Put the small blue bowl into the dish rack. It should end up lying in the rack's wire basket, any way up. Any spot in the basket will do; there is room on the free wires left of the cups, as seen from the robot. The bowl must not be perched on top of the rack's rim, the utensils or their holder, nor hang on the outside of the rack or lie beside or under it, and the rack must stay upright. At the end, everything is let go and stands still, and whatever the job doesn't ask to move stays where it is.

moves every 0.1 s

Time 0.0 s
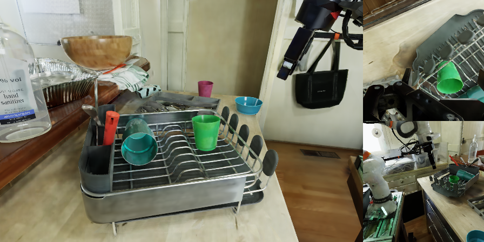C526 R560535377474597505449491415085e685448330

R502502508500500500461
R504504515499500500461
R508509533499500499463
R512513549498500499473
R515518567498500499483
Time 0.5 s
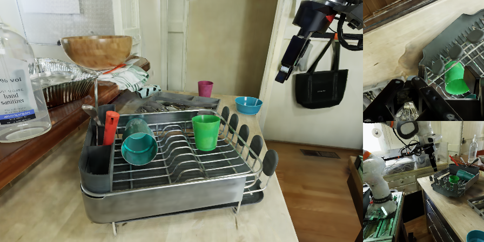C526 R563538385475597503448489415050e683447332

R517521579497500498492
R517522587496500497500
R516522591495501497500
R515522593495501496500
R514523594495500496500
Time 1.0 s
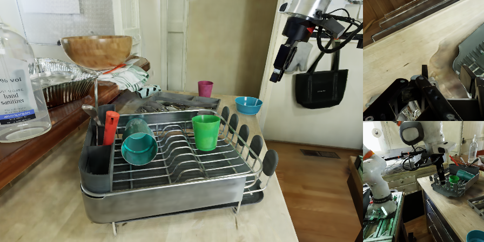C526 R571545411476597498446485417046e673442340

R513524593494500496500
R513524593493500496500
R514525592492500495500
R514524593492500495500
R514524594492500495500
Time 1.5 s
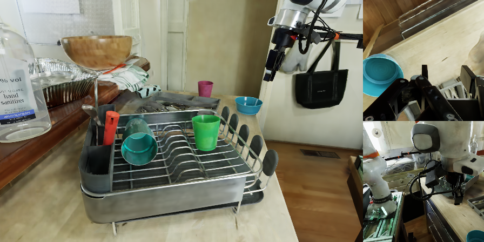C526 R579554446479597490443480420046e649442359

R514525594493500495500
R514526595493499495500
R513527595494499496500
R511528589494499496500
R510529584495499497500
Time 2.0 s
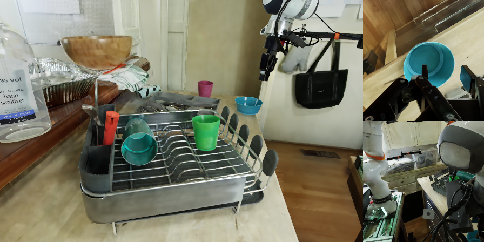C526 R587563477484597484441477423046e627452380

R505530569496498498500
R501531557498498499500
R496528538
R493524523
R492514513
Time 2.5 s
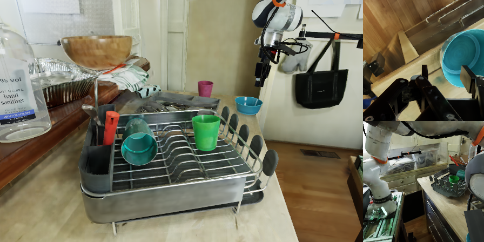C526 R589575493487597482440478423046e619466395

R492504508
R494498506499499503500
R495496505499499503500
R496496504499499503500
R496497503
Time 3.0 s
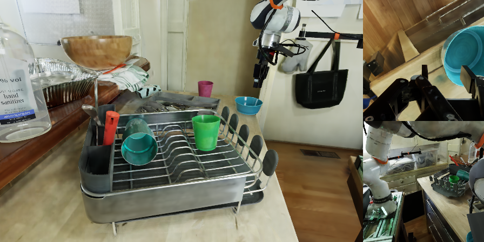C526 R588576494487597482441477422046e618467396

R497498503
R498499502
hold
hold
hold
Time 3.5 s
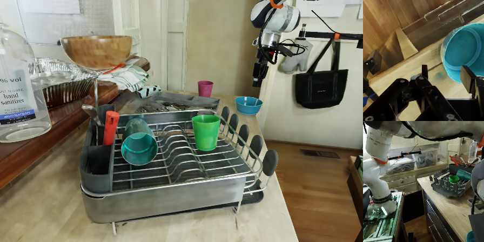C526 R588575495485597481442476422046e618468397

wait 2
R499506496
R498513492
R496526488
R495538485
R495541487
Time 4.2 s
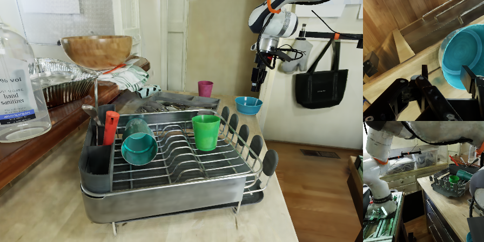C526 R586582492484597479442474423046e617470398

R496539489
R498530492
R499521495
R500512497
R501506498
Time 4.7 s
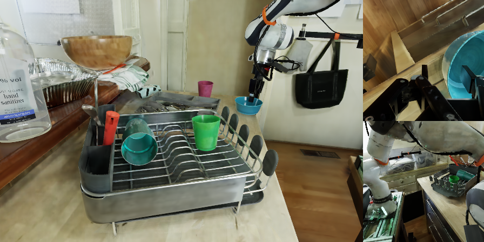C526 R584592490485597479442474423046e615473399

R501502498502501500460
R501502498502501500460
R501502498502501500460
R502502498502501500467
R502501497502500500476
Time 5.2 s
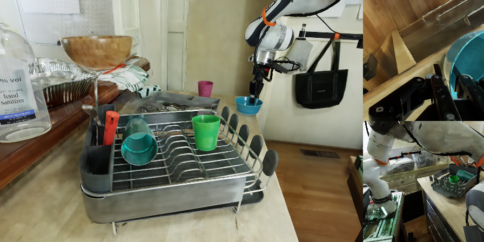C526 R585593490485597480442475423010e615473399

R501500497501500500485
R500498497501500500495
R500498497
R500498497
R500498498
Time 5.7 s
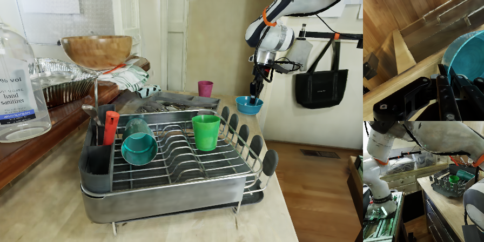C526 R584593489485597481442475422003e615472398

R501498499
R501498501
R502498501
R501498502
R501499501
R501499501
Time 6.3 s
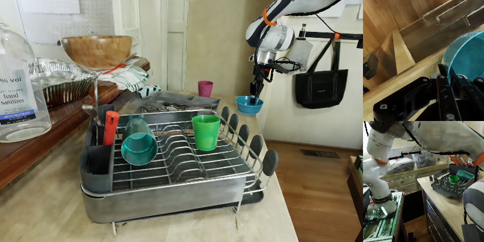C526 R585592489484597481442475422003e615471398

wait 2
R501492500
R500483500
R500465499
R499449496
R495431487
R490419479
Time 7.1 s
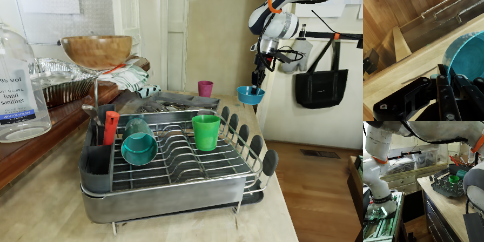C526 R584581490484597482443476422003e617467395

R481419464
R475423451
R469438437
R465451427498501498497
R463465420498501498497
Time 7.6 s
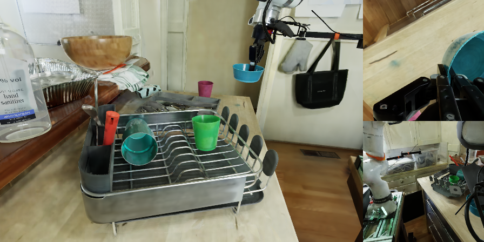C526 R573553475483597482443476422003e625453380

R461475417
R460484417
R459490419
R459496420
R459498421
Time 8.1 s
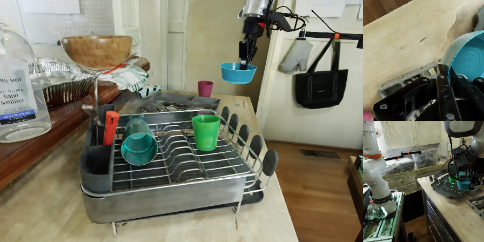C526 R553546441484597479443474422003e633444365

R459499422
R459499423502502499497
R458499425502502499497
R458498426502502499497
R457498427502502499497
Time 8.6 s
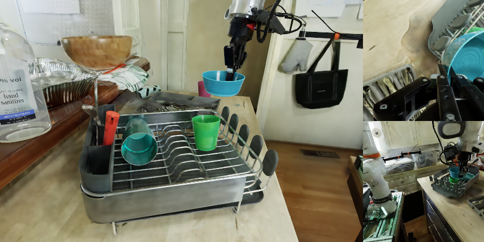C526 R536546410485597479443474422003e637442357

R456499428502502499497
R456499428502502499497
R455500429502502499497
R454502430502503499497
R452504431502503499497
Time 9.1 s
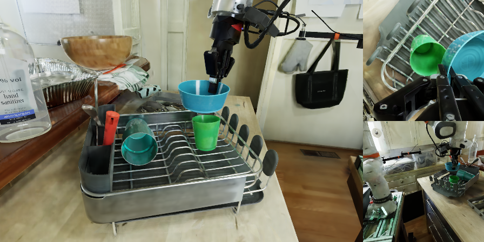C526 R521545383484597479444474422003e635442353

R453508436
R452511441
R456512453
R459513461
R466511474
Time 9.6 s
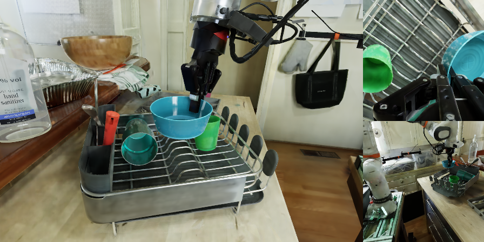C526 R508548356484597480443475422003e628443349

R471510482
R478507492
R483504498
R486502501
R488502502
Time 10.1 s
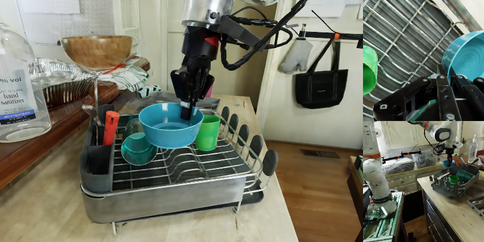C526 R504550353484597480443475422003e624445349

R489502502
R490503502
R491503501
R493502500
R496501500
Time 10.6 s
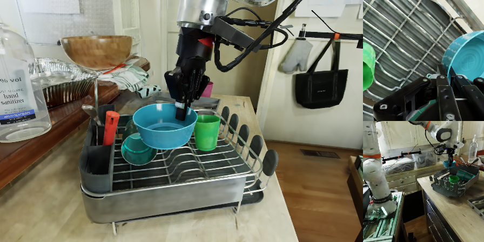C526 R501550353485597481442476423003e622445349

hold
R502499501
R503498501
R504499501
R504499500
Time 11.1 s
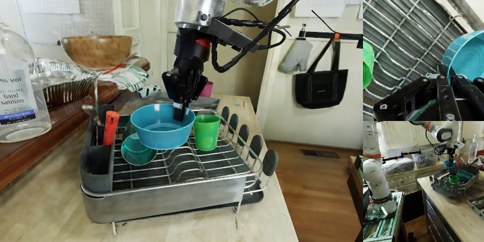C526 R500550353485597481441476423003e621446349

R503499500
R503498500
R502498500
R502498500
R502498499
R498505498
R494513497
R487527496
R480540495
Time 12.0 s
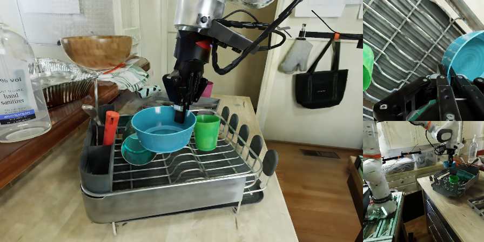C526 R501553352486597481441477422003e620447349

R475551495
R473557495
R475556496
R479553497
R483543498
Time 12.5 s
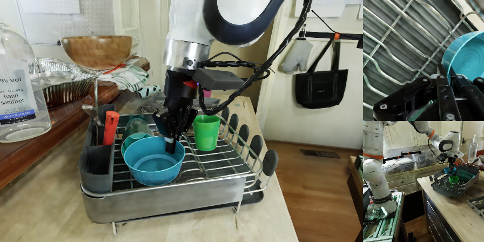C526 R496571351487598482441478422003e609452350

R486534499499499503497
R488525499498499503497
R490520499498499503497
R491514499498500503497
R491510499499500503497
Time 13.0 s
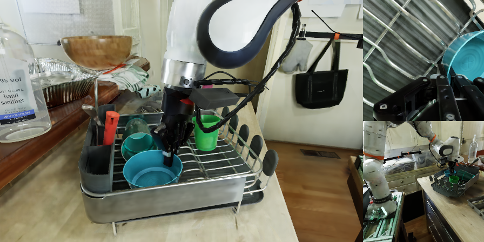C526 R495578351487598482441478422003e605455351

R491507499
R492506499
R492506499
R492506500
R494506499
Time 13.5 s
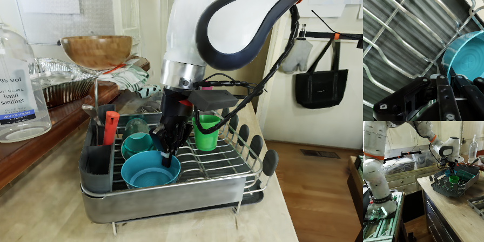C526 R494579351486597482442477422003e604455351

R495505499
R497503499
R498500499
hold
hold
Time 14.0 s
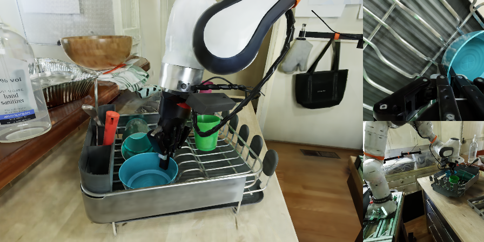C526 R493580351485597481442476422003e603456351

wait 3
R502500501
R502500501
R502500501
R502500501
R502499501500500499525
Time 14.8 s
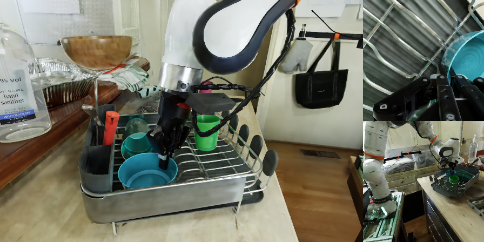C526 R492580350485597481442476422004e603456351

R502499501500500499525
R502499501500500499524
R502499501500500499514
R503492501500500499505
R504485502
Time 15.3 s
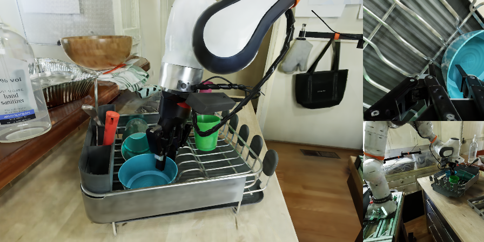C526 R493579351485597481442476422028e604456351

R505471505
R507460507
R510446510
R512436512
R513436513501500500540
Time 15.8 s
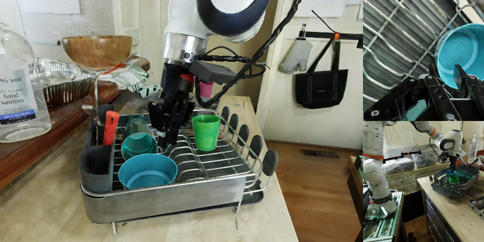C526 R494564353485597480442474422029e611451351

R514440514501500500540
R513454513502500499540
R511467512502501498540
R507483509502501498537
R504494507502501498527
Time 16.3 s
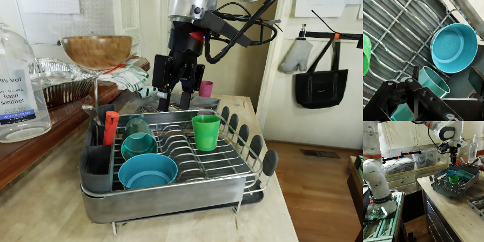C526 R497548355484596479443473422071e619447350

R503500506502501498518
R502501506502501498509
R502501506502501499500
R501501506503501499500
R501501505
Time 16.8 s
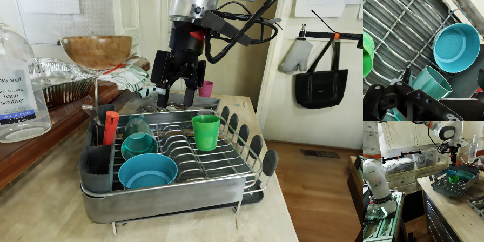C526 R498548356485597480443475422084e619447350

R500500502
hold
hold
hold
hold
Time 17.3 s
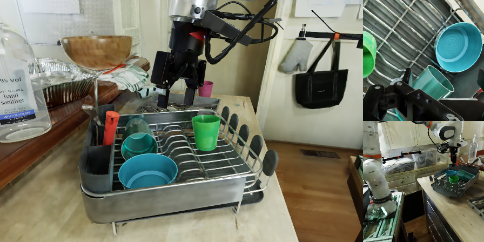C526 R498548357485597481442476422084e619447350

hold
hold
hold
hold
hold
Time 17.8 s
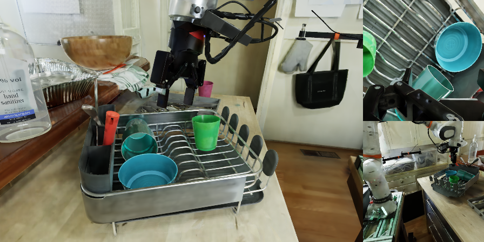C526 R498548357485597481442476422084e619447350

hold
hold
hold
hold
hold
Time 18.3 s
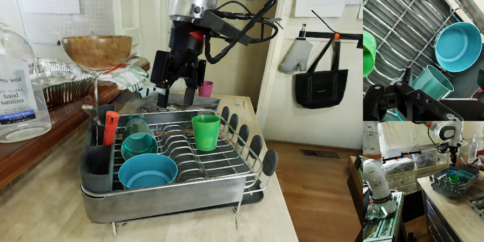C526 R498548357485597481442476422084e619447350

hold
hold
hold
hold
hold
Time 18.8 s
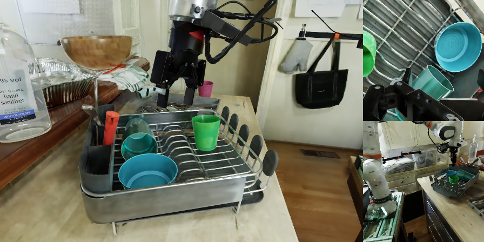C526 R498548357485597481442476422084e619447350

done
